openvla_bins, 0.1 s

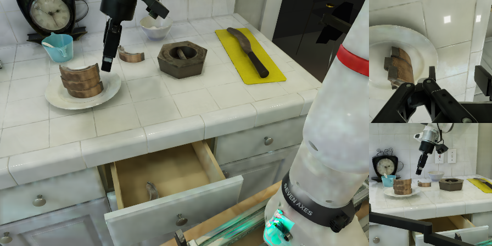R -189 -144 679, -31 84 44, 21 51 -84, 55. Camera 714, 1 -73 -69

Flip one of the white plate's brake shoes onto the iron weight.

123 118 136 129 106 135 159
